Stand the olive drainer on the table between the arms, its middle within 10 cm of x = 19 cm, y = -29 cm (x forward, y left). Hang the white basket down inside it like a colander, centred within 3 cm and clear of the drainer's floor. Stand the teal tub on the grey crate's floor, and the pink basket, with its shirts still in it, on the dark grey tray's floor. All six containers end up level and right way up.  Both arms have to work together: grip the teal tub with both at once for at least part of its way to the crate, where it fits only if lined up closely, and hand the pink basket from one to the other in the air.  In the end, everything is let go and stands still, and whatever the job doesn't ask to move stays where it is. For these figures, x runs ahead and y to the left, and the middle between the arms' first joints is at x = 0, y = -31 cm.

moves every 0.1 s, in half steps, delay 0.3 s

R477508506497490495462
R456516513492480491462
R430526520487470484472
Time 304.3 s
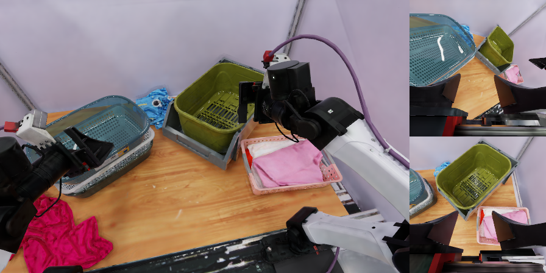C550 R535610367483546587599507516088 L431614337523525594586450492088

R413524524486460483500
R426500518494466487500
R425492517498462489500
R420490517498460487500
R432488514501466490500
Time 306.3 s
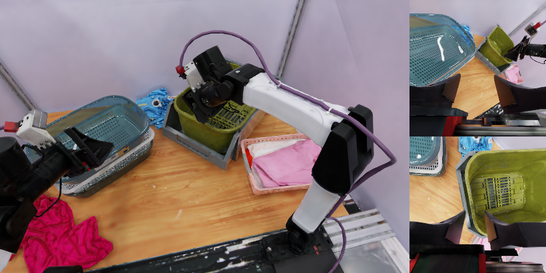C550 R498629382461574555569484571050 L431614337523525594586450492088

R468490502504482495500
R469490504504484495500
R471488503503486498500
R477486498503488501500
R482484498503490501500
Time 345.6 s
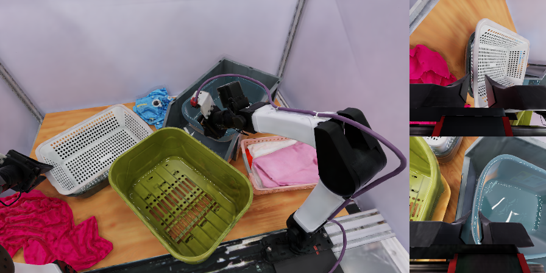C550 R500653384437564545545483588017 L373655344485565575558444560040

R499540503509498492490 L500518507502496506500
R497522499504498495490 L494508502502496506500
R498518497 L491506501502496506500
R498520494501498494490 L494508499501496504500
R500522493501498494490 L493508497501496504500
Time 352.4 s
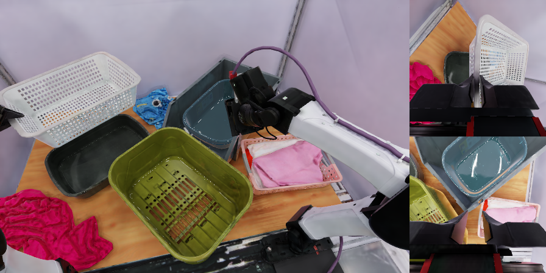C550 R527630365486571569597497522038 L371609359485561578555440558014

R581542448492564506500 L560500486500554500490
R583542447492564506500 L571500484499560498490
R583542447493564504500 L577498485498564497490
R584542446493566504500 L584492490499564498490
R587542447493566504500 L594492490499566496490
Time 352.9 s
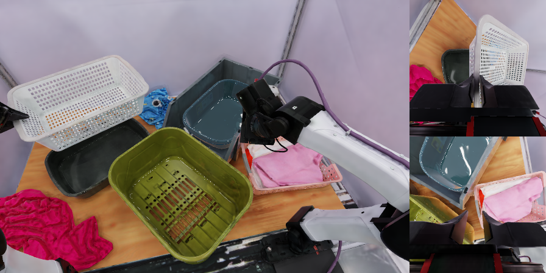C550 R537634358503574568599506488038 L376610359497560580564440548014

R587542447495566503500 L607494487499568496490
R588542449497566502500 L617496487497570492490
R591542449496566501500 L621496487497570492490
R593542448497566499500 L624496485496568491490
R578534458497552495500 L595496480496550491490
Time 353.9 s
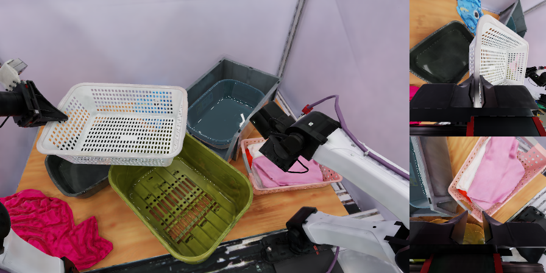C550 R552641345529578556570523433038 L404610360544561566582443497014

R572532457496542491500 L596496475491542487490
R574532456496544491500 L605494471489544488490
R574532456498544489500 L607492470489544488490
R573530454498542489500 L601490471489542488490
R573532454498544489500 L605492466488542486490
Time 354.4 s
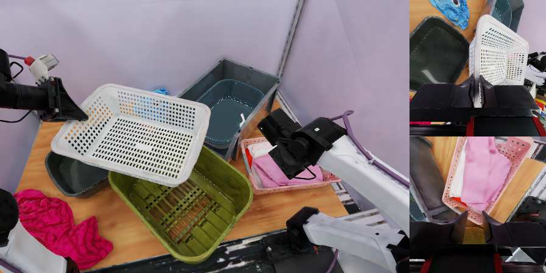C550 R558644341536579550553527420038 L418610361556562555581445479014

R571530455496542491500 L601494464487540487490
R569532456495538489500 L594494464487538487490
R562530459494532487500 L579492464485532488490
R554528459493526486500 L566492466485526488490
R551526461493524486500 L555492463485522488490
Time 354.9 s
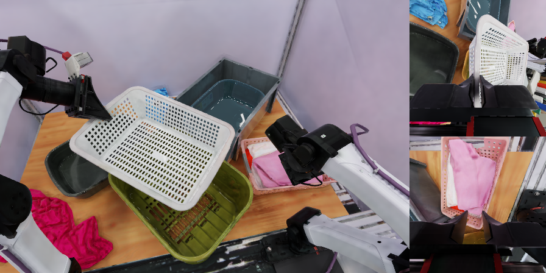C550 R565647337543579543530532410038 L436610360568562539573445459014

R549526462493522486500 L549492465485520488490
R549524465490520485500 L546492465485518488490
R546522465490516485500 L540492466485516488490
R544522466489514483500 L537494466483514489490
R542524465490514485500 L536492467483514489490
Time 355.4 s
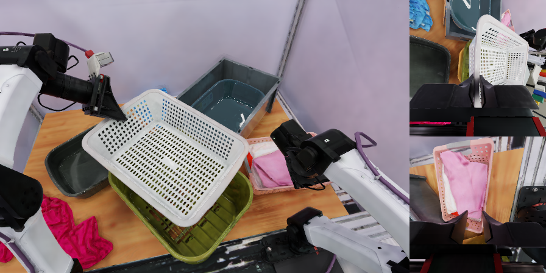C550 R569648335546580539517536408038 L446610359572562530567446450014

R542524465489514483500 L537492468483514489490
R542524465489512483500 L534492468483514489490
R538520467487510484500 L528492467483512489490
R537520468487508484500 L521492467483510489490
R535518470486506483500 L517492467485508488490
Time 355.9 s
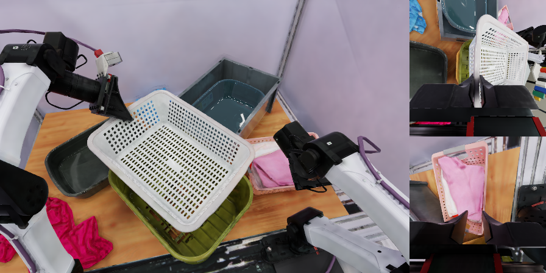C550 R570649334547580538512537408038 L450610359574562527565446447014

R533518471486506483500 L517492467485508488490
R533518471486504483500 L517492467485508488490
R530516473488504486500 L515492468483508489490
R521508481492504488500 L513494470484506491490
R512502489496500493500 L511496473486504493490
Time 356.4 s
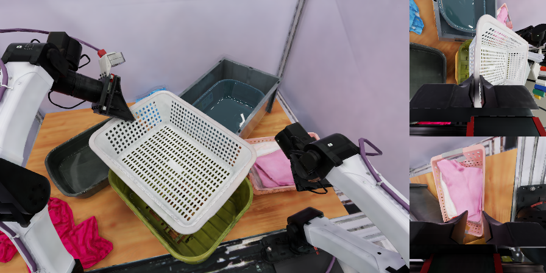C550 R572650333549579536509536407038 L451610359574562525564445446014

R505500497 L507500478489502495490
L504500485492502498490
L502502492
L499504496
hold
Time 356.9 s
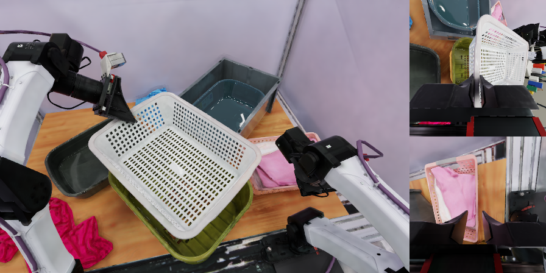C550 R575651330555578532509532406038 L453609356578560520560440447014

L498502504
L498502504
L498502504
L498502504
L498502504
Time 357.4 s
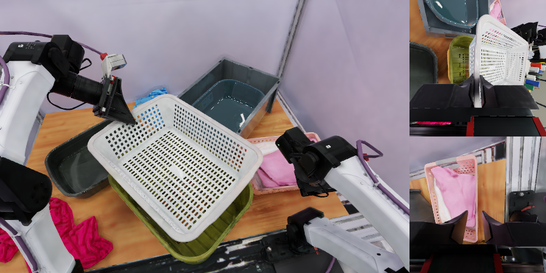C550 R576652330555578531510531406038 L453609355578560518559438448014

L498502504
L498502504
L498502504
L499530506
L499560506503500501490
L499588503
L499586498509502503490
L499544503518502502490
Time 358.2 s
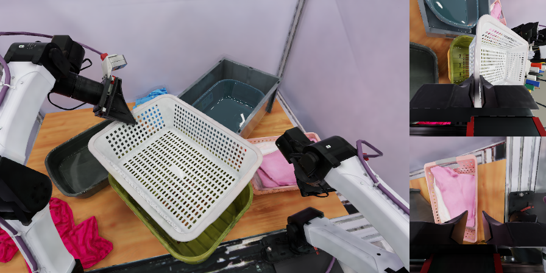C550 R576652330555578531510531405038 L453611355578560517559438449014

R496528508 L501534504526502502490
R494558516 L501538504525500505490
R493562519 L501540497521500506490
R490566528 L502540499516500506490
R486568540508500504500 L499536503517500508490
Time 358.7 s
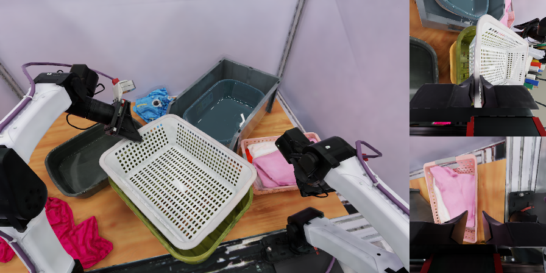C550 R576654330555578531510530405038 L453629355578561515559436450014

R487566538508500504500 L497530502516498509490
R488554537508498504500 L496514501514498507490
R487538538509498506500 L494498502513498506490
R487520530509498506500 L493488500513498506490
R488510522506498506500 L493490497509498506490
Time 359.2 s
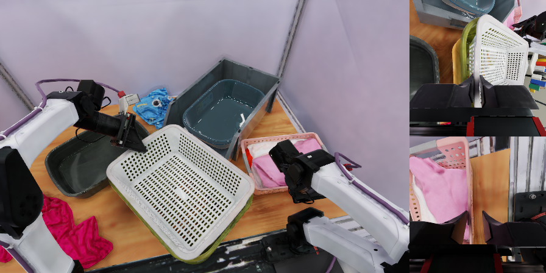C550 R576668332556578528510528404038 L454640354578561516559439448014

R489502517505498504500 L493492493506498506490
R491500511 L493492493506498506490
R491502508 L494492494506498506490
R493500507 L495492496
R493500507502500503462 L497496499501498502514
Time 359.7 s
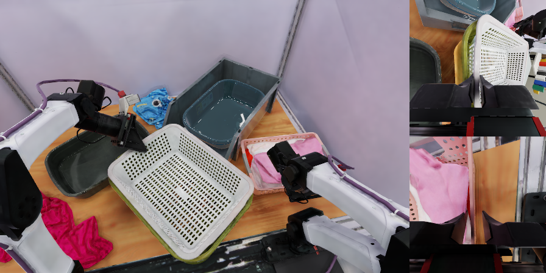C550 R575672335556577530510529405038 L454640355577561518559441445014

R494500506502500503462 L500502500498500501513
R495500503501500502475 L500506500497500499512
L500506500
L500506500
L502506499
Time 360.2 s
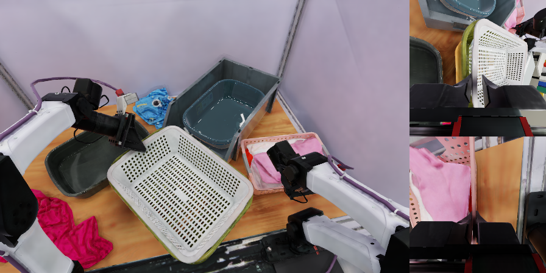C550 R575672336555577531509531405005 L454638354576562520561444444025

L502506499
R503478501 L488480511
R508456497 L477452523
R516420494 L475418524
R523388494 L478398522
R529374497 L483428504
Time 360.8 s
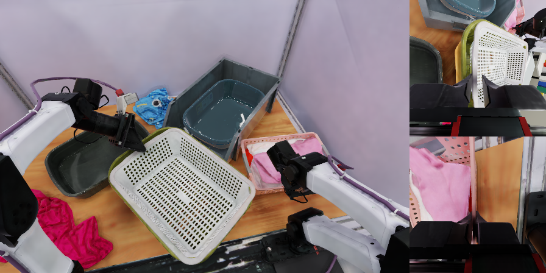C550 R575672335555578531509531405005 L454637355576562520561443444025

R532374498505500497496 L488468493493502500500
R532390493503498493496 L489504491490500499500
R529394490501498494496 L489516498491500501500
R529392493503496493496 L489512505
R528390496504498495496 L488510508
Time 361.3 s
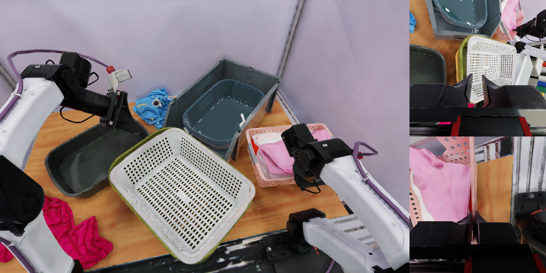C550 R577655335553580529508530405005 L452622358576561521560445443025

R529390497506498494496 L491508508
R527398497506498494496 L493504507
R524408496506498494496 L497496507
R521422498507498496496 L499492503
R517432501507500496496 L499492503
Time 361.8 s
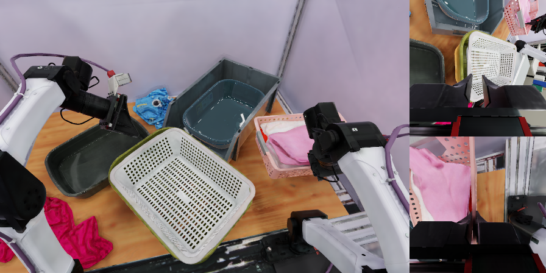C550 R581638333553580529509529405005 L451624357576562519561442446025

R516440502508500497496
R513444506509500496496
R514448507512500497496
R513452508512500497496
R513452508514502496496
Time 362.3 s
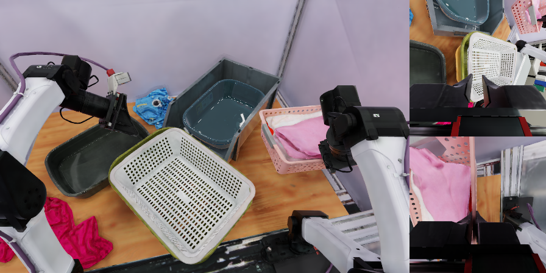C550 R584628331553580527510526404005 L451624358576562519561443444025

R513452508514502496496
R512452511514502496496
R512456511514502496496
R512462511514502496496
R509468511514502496496
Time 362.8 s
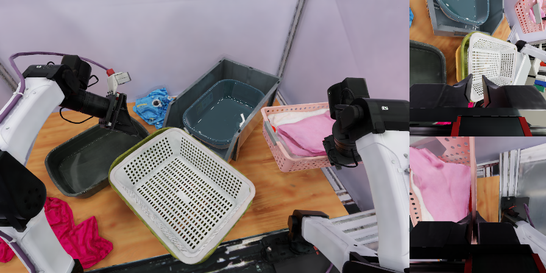C550 R585625331552581526510525404005 L451623358576562519561443444025

R509470511514502496496
R508470512516502494496
R509468513517502496496
R509472513517504496496
R508478512512504497496
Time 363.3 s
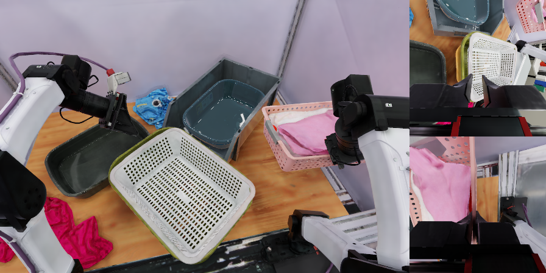C550 R585623330552581526511524403005 L451623358576562519561443444025

R507486510509502496496
R504492509508502497496
R506494508505502497496
R503496505
R504498502
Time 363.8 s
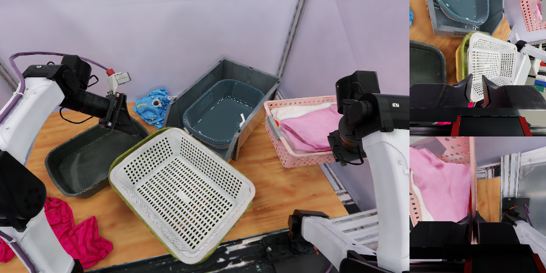C550 R585620331553580529510528405005 L451623358576562519561443444025

hold
hold
hold
hold
hold
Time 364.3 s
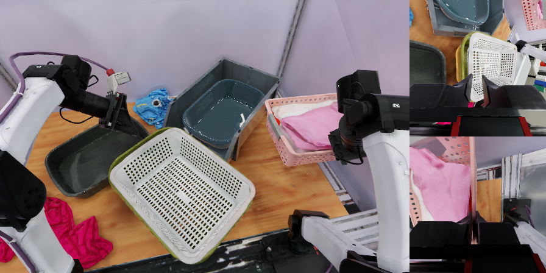C550 R586619332554578530510530405005 L451623358576562519561443444025

hold
hold
hold
hold
hold
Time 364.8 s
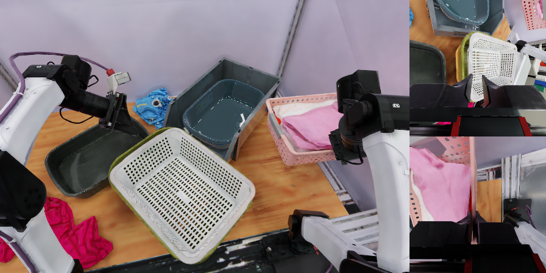C550 R586619332555578530509530405005 L451623358576562519561443444025

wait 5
R489500498500488500496
R478500496500476500496
R462500494500462500496
R451500492498450501496
R445504493497444502496
R441508494494442502496
R437510499494440502496
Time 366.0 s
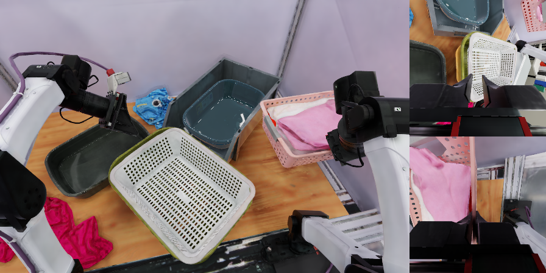C550 R584618332552577537519531407005 L451623358576562519561443444025

R432510499492440503496
R432512502492440503496
R432510502492442503496
R428508504495442503496
R426506508495442503496
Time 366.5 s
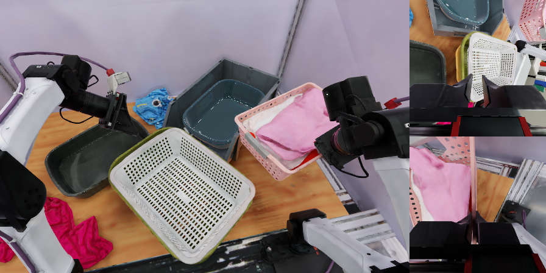C550 R574617332538576553550532419005 L451623358576562519561443444025

R424504512498442504496
R422504516498440504496
R415504520498440504496
R411504521496438505496
R405504523496436505496
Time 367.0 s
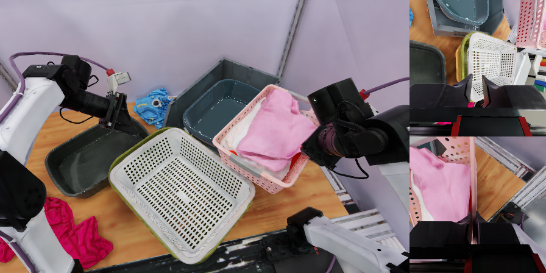C550 R563617333519577561574530440005 L451623358576562519561443444025

R402502522498436504496
R396500521499434506496
R392498522500434507496
R389496521500434507496
R388490519501434509496
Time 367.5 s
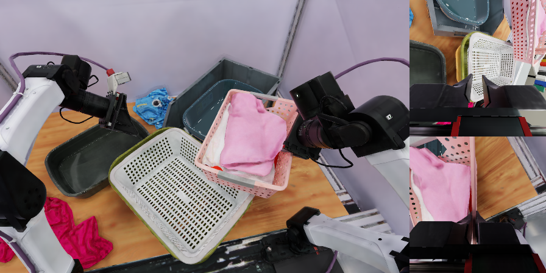C550 R550618337500578562590527466005 L451623358576562519561443444025

R382486518502432511496 L493474497502498503513
R381482519503432512496 L486448493503498505513
R407480512504448514496 L487448494503498505509
R412480508503450515496 L470446487505494511500
R414480504502452513496 L456460477501492519500
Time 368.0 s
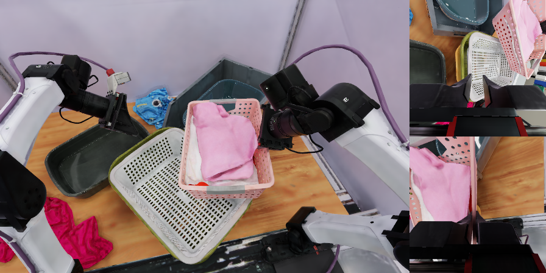C550 R534620342482581556597524497005 L451622358576562520561443444033

R414478504502452513496 L447462475501492523500
R401482503501448512496 L436454473510490529500
R397482501499444513496 L430460467509488532500
R408480499499448513496 L435474467508488531500
R401480499500446514496 L432468466514484532500
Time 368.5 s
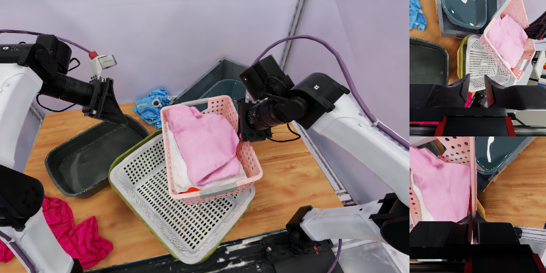C550 R521620346470580551595524519005 L445608356572564527565449444038

R396480495500444514496 L429462466519482533500
R405480491500448514496 L439466473520486530500
R400480490498446516496 L441466479520486530500
R399482488497444514496 L442470486519486528500
R407478487497448514496 L448482491515488526500
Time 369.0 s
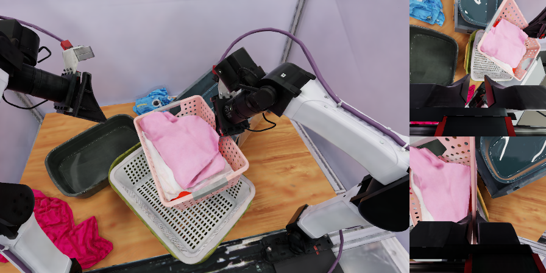C550 R507620350459581542589524540005 L435600350561570538576461448038

R405480484496446515496 L459492496511490519500
R413482478494450513496 L474498501507496517500
R420480477494452513496 L482504505504498514500
R430482474493456512496 L484508508503500512500
R446486469492460510496 L484508508502500511500
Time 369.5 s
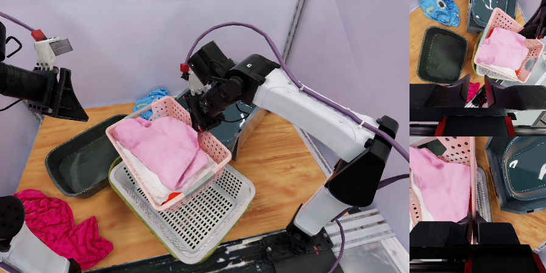C550 R491620353451581532578524558005 L428594346552571548583473451038

R457488468491464508496 L485508510502500511500
R465488466489466509496 L487506509501498509500
R470490462488468508496 L491504508502498506500
R473492463488470508496 L494502506
R475492462487472506496 L497502507
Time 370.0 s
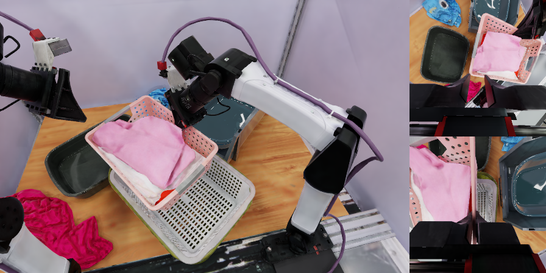C550 R480619355445579526568524570005 L427594346549572549584476451038

R475490462487472506496 L500500507
R477490462487474506496 L502500506
R485490462487476506496 L502500506
R491492461487478506496 L501500504
R496492462486480507496
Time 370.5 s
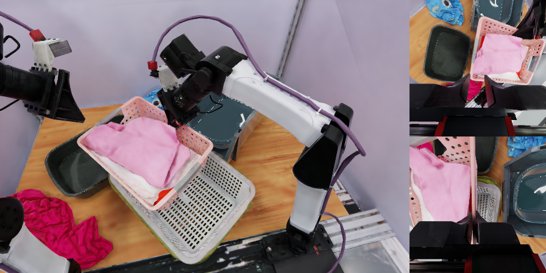C550 R476618355443579523563524574005 L425595346547573549585478451038

R496492462486480507496
R494492463486482507496
R496492464487482506496
R497492466487484506496
R496490472490486507496
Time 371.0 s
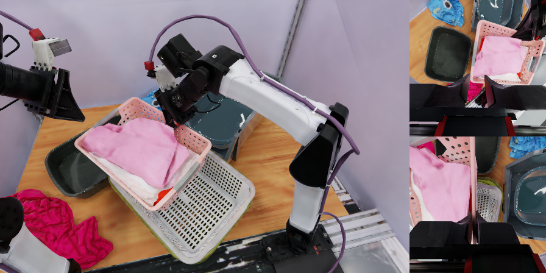C550 R475618355443579521561524576005 L425595346547573550585479451038

R494492477490490507496
R496492483493492507496
R496492491496496505496
R499494496
R500494500
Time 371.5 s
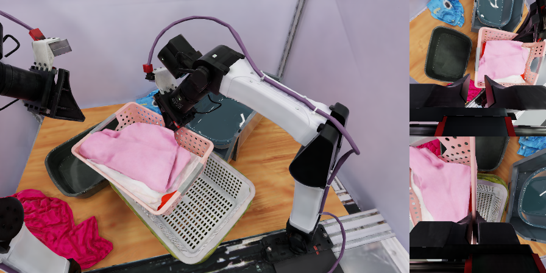C550 R474618351441579514556528578005 L425595346547573550585479451038

R501496502
R501496502
R501496502
R502496503
R501496502
R501496502
R501496502
R501496502
R501496502
R501496502 L507530496491506501500
R501496502 L511560491483510504500
R501496502 L516588487477516506500
L513566487486516507500
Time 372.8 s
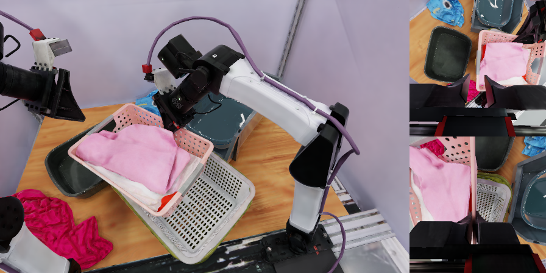C550 R474618350439579511554530579005 L425595347547573550585478451038

L516554487500512507500
L517554486510508508500
L519556485510506508500
L516540492513506508500
R495496503 L513528501513504508500
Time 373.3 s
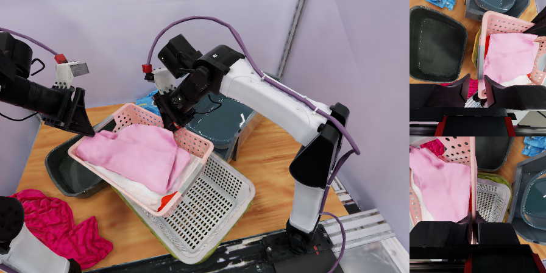C550 R474618350439579512554530579005 L427610345550579536582469452038

R492494503 L507524500507502507500
R488492501500498507496 L504518495503500508500
R487490502501498509496 L500512493500500507500
R486490500501498509496 L501510490497500507500
R486490500501498509496 L501510487497500507500
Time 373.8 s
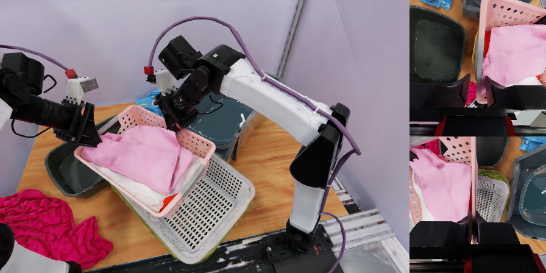C550 R476619350443581513556528578005 L430617344551577539581473448038

R487490502500498507496 L501510487497500507500
R487492502500498507496 L501508487497500507462
R487492502500498507496 L501508487496500505462
R488492501500498507496 L496510491493500504475
R488494501499498506495 L498512494494500502491
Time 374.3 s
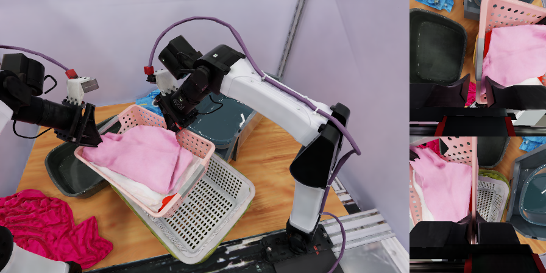C550 R476619350442581513556528578005 L430617344550576540581475447031

R490494499499498506495 L498510494494500502491
R490494499499498506495 L498510494494500502491
R490494499499498506536 L498510494494500502491
R490494499499498506536 L498510494
R496498501501498502530 L501506497
